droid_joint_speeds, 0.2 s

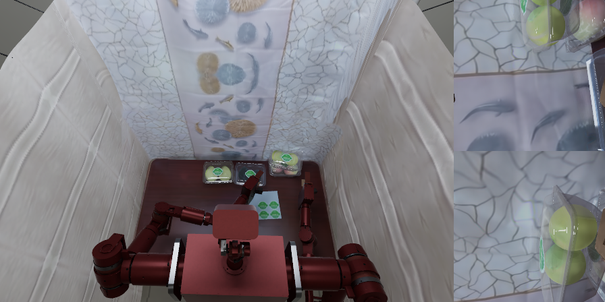R joints -111 95 94 -116 59 -1 28, 476 -348 190, 99 -13 0, 0 -1 -100, 73. L joints 28 100 14 -81 21 65 -6, 463 -115 210, 82 -51 -25, -22 12 -97, 73. Camera -130 0 1373, 54 3 -84, 3 -100 -2

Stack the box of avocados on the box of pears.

[0.00, 0.00, 0.00, 0.00, 0.00, 0.00, 0.00, 0.01, 0.57, -0.33, 0.00, 0.26, 0.78, 0.02, -0.45, 0.00]
